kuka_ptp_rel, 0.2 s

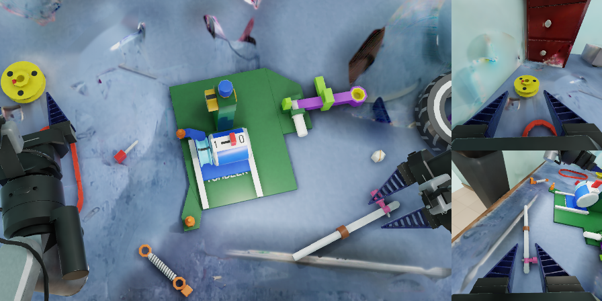R joints 104 -142 -74 -74 -160 73 132, 278 -263 46, -31 71 -62, 90 44 6, 39. L joints 8 14 -11 -110 -54 31 22, 460 300 43, 95 25 -19, 26 -97 2, 79. Camera 155 -2 858, 27 -3 -96, -1 -100 3

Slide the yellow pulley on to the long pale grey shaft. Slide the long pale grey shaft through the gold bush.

R: PTP_REL {A1 0.05, A2 0.02, A3 -0.07, A4 0.00, A5 0.05, A6 0.01, A7 0.03}
R: GRIP(38.5)
L: PTP_REL {A1 -0.10, A2 0.91, A3 -0.46, A4 -0.12, A5 0.52, A6 0.50, A7 -0.23}
L: GRIP(79.9)
